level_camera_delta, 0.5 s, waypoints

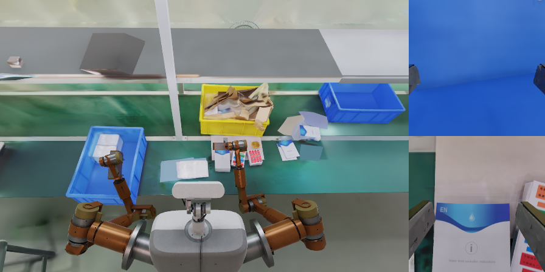R 153 1261 746, 0 86 50, 100 1 0, 56. L -469 1257 590, 0 94 34, -2 -34 94, 84. Camera 1380, 2 84 55, 100 -2 0

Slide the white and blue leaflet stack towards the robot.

R489512508497500500499 L498499505503501501500
